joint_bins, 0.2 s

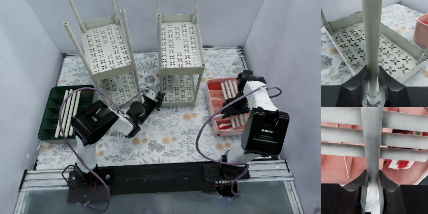R joints -13 88 62 -65 -1 68, 244 -329 89, 0 1 -100, -99 -14 0, 14. L joints -46 114 40 77 -9 0, 366 -32 117, 80 -59 6, -59 -80 0, 15. Camera -173 -25 929, 49 0 -87, -4 -100 -2

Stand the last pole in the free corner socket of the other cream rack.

128 128 128 128 128 128 0 128 128 128 128 128 128 0
